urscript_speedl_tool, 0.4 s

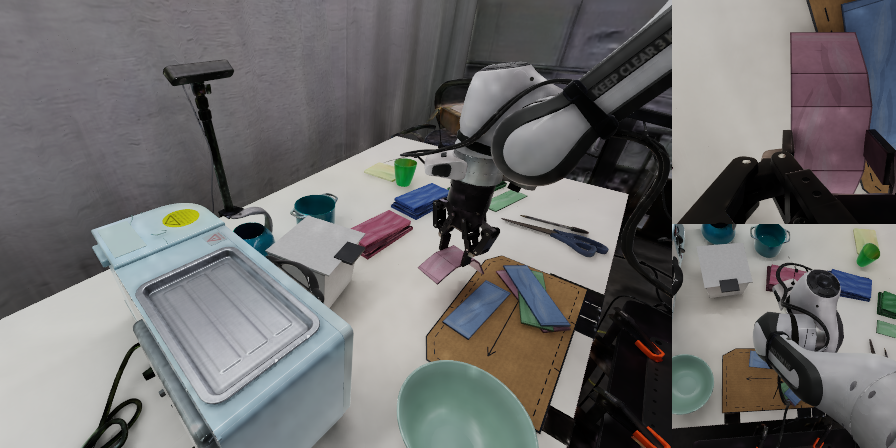R 240 416 526, -1 100 -1, 48 0 -87, 55. Camera 523, 0 55 84, 100 0 0

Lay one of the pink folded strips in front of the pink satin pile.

speedl(in_tool([0.011, -0.236, 0.081, 0.00, 0.01, -0.41]), a=5)
rq_move(210)
